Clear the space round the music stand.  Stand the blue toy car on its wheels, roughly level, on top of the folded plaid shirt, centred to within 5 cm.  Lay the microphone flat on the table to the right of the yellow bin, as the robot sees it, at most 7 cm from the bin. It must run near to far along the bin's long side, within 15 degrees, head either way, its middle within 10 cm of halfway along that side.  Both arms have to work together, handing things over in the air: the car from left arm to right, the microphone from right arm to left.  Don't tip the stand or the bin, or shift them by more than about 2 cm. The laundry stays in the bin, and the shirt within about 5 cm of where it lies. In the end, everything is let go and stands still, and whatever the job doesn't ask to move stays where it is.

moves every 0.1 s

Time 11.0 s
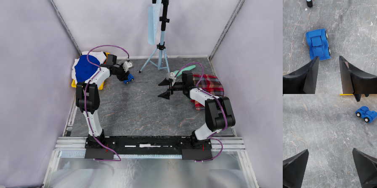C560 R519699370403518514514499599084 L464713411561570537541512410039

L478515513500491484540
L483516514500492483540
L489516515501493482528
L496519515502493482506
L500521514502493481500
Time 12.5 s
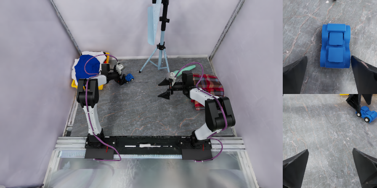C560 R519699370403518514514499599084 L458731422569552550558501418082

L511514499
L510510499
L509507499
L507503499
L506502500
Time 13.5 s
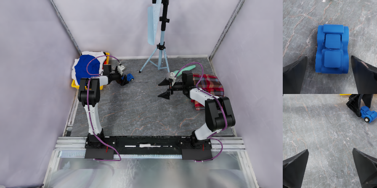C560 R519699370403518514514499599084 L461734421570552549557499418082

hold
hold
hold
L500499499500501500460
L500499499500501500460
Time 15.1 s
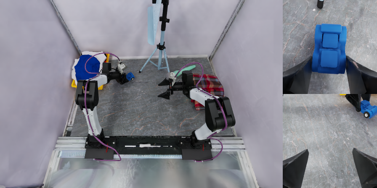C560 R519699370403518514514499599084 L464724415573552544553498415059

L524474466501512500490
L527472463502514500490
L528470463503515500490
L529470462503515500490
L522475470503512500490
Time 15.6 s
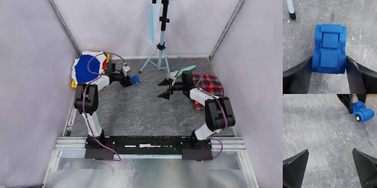C560 R519699370403518514514499599084 L474717403579552532539497408059

L523478469503513500490
L523480467502514500490
L527479462502516500490
L523480467502513500490
R500498500500500496500 L524479466503514500490
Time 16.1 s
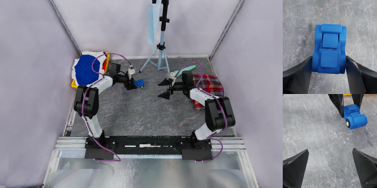C560 R519699370403518514514499599084 L483713393583552520525497403059

R499497500499500492500 L524479465502515500490
R499494501499500489500 L526480462502516500490
R498492502501500490500 L522481467502514499490
R500494500501500491500 L520479472503513499490
R501497499501500491500 L516478478504511498490
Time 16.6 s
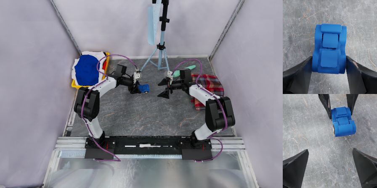C560 R519699370405528512514503599084 L492711381585553505508496400059

R501495500502500492500 L515478480504510498490
R501492501503500493500 L515477483504509498490
R501493501503500494500 L513475486505508498490
R501493501503500495500 L511475489505507497490
R500491502504499496500 L509474492505506497490
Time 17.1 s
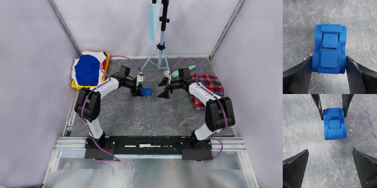C560 R519700369407535512514504599084 L496711374584554497500494400059

R499490502504499497500 L509474494506506497490
R499490503504499497500 L509474494506506497490
R499491503504499497500 L510474493506506497490
R499491503504499498500 L509475494505505497490
R499491503504499498500 L506475497505504496490
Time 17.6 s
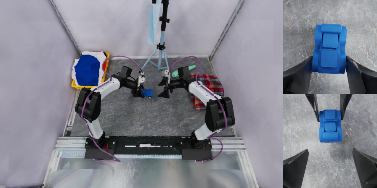C560 R519698370408538512514502599084 L498710372584554493496494400059

R499493502503500499500 L505475500505503496490
R500495501 L504476501505502496490
R500497500 L503476501506502497490
R500497500 L503477501506502497490
R500497500 L503479501505502497490
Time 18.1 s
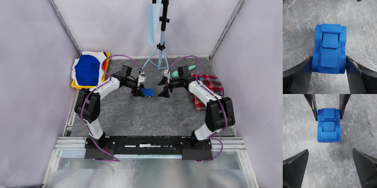C560 R519698370409539512514501599084 L498707372585552494494497400059

R500497500 L502486500503502498490
R500497500 L501496499
R500497500 L500503498
R500498500 L500505498
L500504500
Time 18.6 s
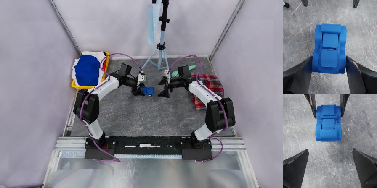C560 R519697370409539513514500599084 L499703372586551493493499400059

L500504501
L500504501
L500503501
L500503501
L500503501
L500503501
L500503501
L500503501
L500503501
L500502501
hold
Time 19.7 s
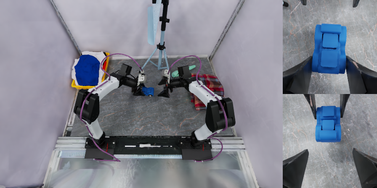C560 R519697370409539513514500599084 L499704372585551493492499400059

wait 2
R489506499
R480512498
R474516496
R482517497498502499500
R486516502497503499500
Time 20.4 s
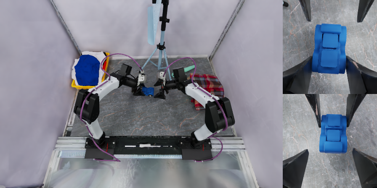C560 R512698368408537511510497599084 L499704372585551493492498400059

R489515505497504499500
R488517504496503498500
R488519502495503498500
R491520502495503498500
R492518502496503498500
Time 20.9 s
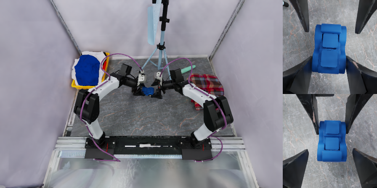C560 R507699370408537512512496599084 L499704372586551493492499400059

R493518502496503498500
R492518502495503498500
R494518501495503498500
R497518501495502498500
R499516500495502498500
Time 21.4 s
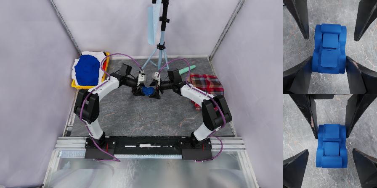C560 R505700370408537513512495599084 L499704372586551493492499400059

R500516500495502498500
R501515500495502498500
R501515500495502498500
R501514499496502498500
R501510499497501498500
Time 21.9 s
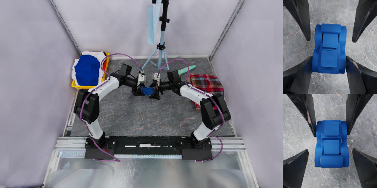C560 R505704370409538513514499599084 L499704372586551493492499400059

R500503499
hold
hold
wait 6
R500498500
R500498501
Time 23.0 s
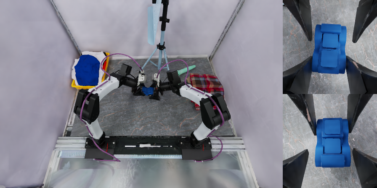C560 R505705370409539513514500599084 L499704372586551493492499400059

R500498501
R499497501
R499498501
hold
hold
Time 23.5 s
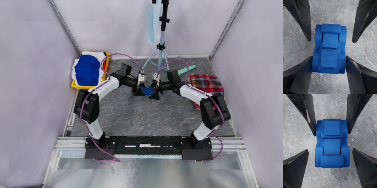C560 R505704370409539513514500599084 L499704372586551493492499400059

hold
hold
R500500500500500500460
R500500500500500500460
R500500500500500500460
R500500499500500501460
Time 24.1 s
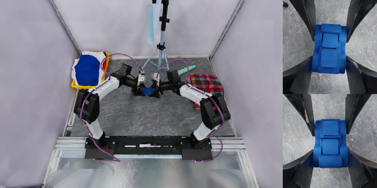C560 R505704371409539514514499599058 L499704371586551493492498400059

R500500499500500501460
R500500499500500501460
L499500501501499500525
L500500501501499500525
L500500501501499500524
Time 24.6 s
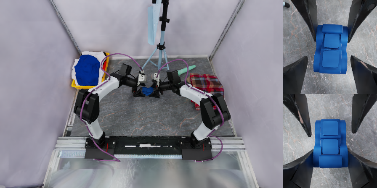C560 R505704371409539514514499599058 L499704372586551494493500400082

hold
L499501497
L499502496
L499502496
R514499498 L484497498
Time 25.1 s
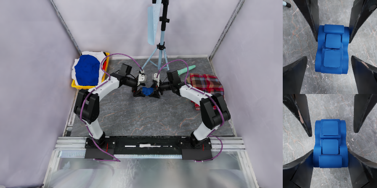C560 R505705370409539514515499599058 L499704373586551494493500400083

R528498496 L470492500
R538498494 L461488501
R547495498501503500490 L459482500498499500500
R548494497501505500490 L464477496497499499500
R545496495500506499490 L472474493497500499500
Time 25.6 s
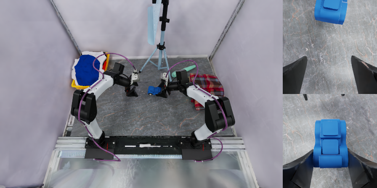C560 R519704371410538519521500598058 L486704374583555496499495400083

R545497497500509499490 L476471493496498500500
R546497499500511500490 L478471493495496501500
R546498500500512500490 L480472492494495501500
R547497501499514500490 L480474492492493503500
R546496502499514500490 L479476493491491504500
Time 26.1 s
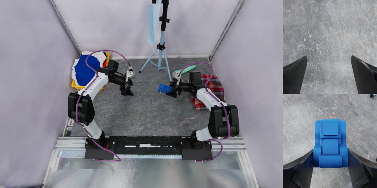C560 R537703373415538536538499592058 L479698372582558497505489401083

R545496502499515500490 L479477493490489506500
R546497503499515500490 L484482494492491504500
R546498503498516500490 L489485496495494503500
R547498503498516500490 L493489498497496501500
R547498503498517501490 L494490500
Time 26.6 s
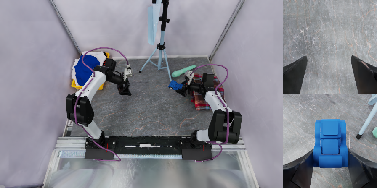C560 R554701376423537552556497583058 L475695371579561499512482402083

R547498502497517501490 L495489501
R546498503497518501490 L495489501
R547497504498518501490 L496490501
R547497505498518501490 L498493500
R549497506498519500490 L499496499
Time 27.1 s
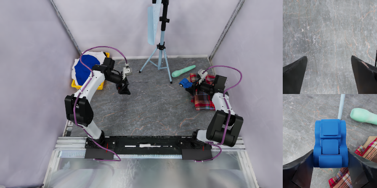C560 R573700378438537569574500567058 L474692371579561500514481403083

R550497508499519500490
R552497510499520499490
R553497511499521498490
R555500512499522498490
R557502513499522498490
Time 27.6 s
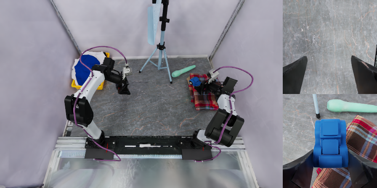C560 R590700379454537581587502549058 L474692370579561500515481403083

R555502514499521498490
R555505514499522498490
R555506514500523498490
R550504513501521497490
R545511510501519497490
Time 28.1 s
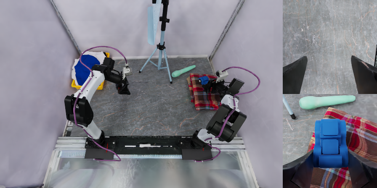C560 R604702382471537588595503531058 L474692371579561500515481403083

R537516508500516497490
R532521505499514498490
R529520504499513498490
R525513503500511498490
R520511502500509497490
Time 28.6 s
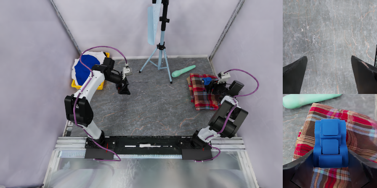C560 R612708384482537591598503519058 L474692371579561500515481403083

R517510502500507497490
R515513501499506498490
R513514500499506498490
R513514500499505498490
R512514500499505498490
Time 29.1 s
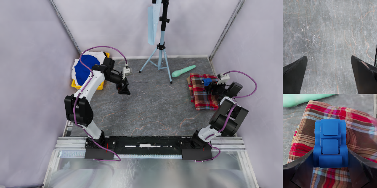C560 R613712384483537591598502517058 L474692371579561500515481403083

R513511501499505498490
R512508500499505498490
R512505499499505498490
R512504500499505498490
R511504499499505498490
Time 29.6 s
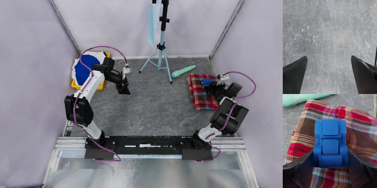C560 R613713384483537592599502517058 L474692371579561500515481403083

R511505499499505498490
R510505499498504499490
R508504499499503499490
R505502500
R502500500
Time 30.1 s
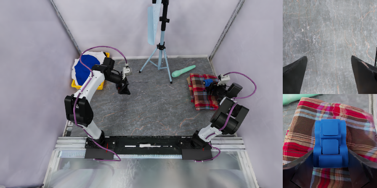C560 R616714384488538592599500513058 L474692371579561500515481403083

hold
hold
hold
hold
R499499500500499500526
R500500500500499500526
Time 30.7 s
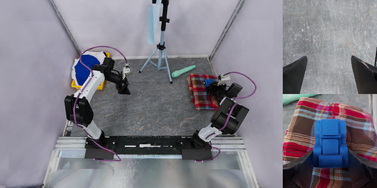C560 R616714384488538592599500513069 L474692371579561500515481403083

R499500500500499500525
hold
hold
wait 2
R500477493
R502455486
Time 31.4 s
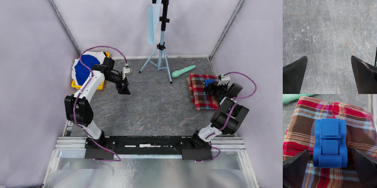C560 R617714383488539591599501512083 L474692371579561500515481403083

R498437489499503501500
R491426496500505500500
R478440507497509503479
R471461514492514508479
R468480521489519511484
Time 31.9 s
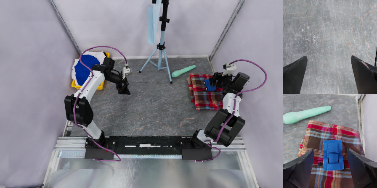C560 R614690385494536593600497508063 L474692371579561500515481403083

R473486524489523511500
R482489520492522508500
R486492522493524507500
R487498525493525507500
R484499527493524507500
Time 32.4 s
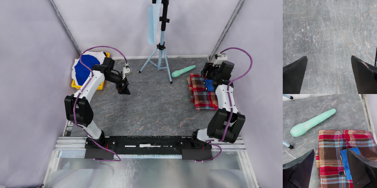C560 R601686397507546589599507489062 L474692371579561500515481403083

R482499529494524506500
R483499529495526506500
R484499529495526505500
R483502530495526506500
R484505529495526505500
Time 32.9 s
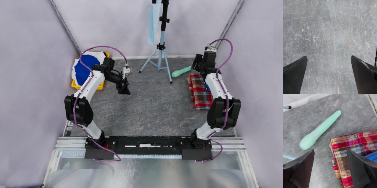C560 R591687411522553582594512468062 L474692371579561500515481403083

R485506527496526505500
R484510526495526505500
R483513525495527505500
R486512522495526504500
R488519519495527504500
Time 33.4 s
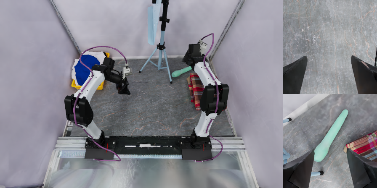C560 R582692425535560572583516446062 L474692371579561500515481403083

R489523517494528504500
R493521512495525502500
R496528508494525502500
R500533503493525501500
R503528502494524501500
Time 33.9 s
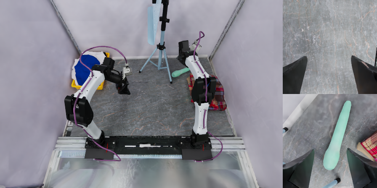C560 R578703434547567557566517426062 L474692371579561500515481403083

R506528497494521500500
R508525490494518498500
R509518488496515497500
R509513491498513497500
R508509493499511496500
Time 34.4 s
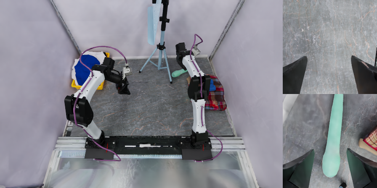C560 R579714434552573545553514416062 L474692371579561500515481403083

R508507494499509496500
R508505495499508496500
R508505495499508495500
R509504495499508495500
R509505495499508495500
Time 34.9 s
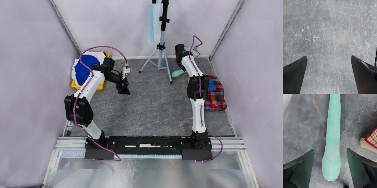C560 R580718434553574542548514414062 L474692371579561500515481403083

R509503494498507495500
R508499494499506495500
R507497494499505495500
R507495494499504494500
R507495494499504494500
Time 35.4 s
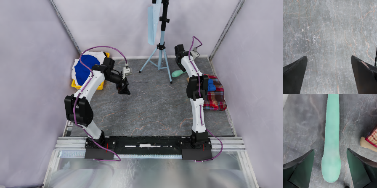C560 R580719434554574540547513412062 L474692371579561500515481403083

R507495495500504494500
R507496495500504495500
R506498496500503496500
R503499497499502498500
hold
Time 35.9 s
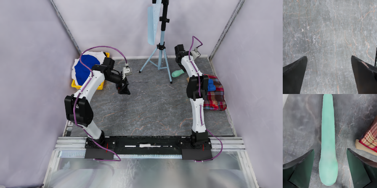C560 R582718432559572537543511411062 L474692371579561500515481403083

hold
R498500501
R498501501
R498501501
R498501501
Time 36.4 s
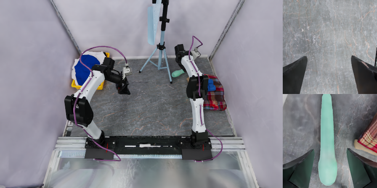C560 R583718432559572537543510410062 L474692371579561500515481403083

R498501501
R498501501
R498501501
hold
R498500501
R498499501
R498499501
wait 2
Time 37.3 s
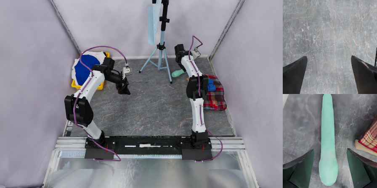C560 R583718433559571537543510410062 L474692371579561500515481403083

R499501499
R499502499
R499502499
hold
R496511504500499500500
R492522508
R491530509500498500500
R492533508
R495527507
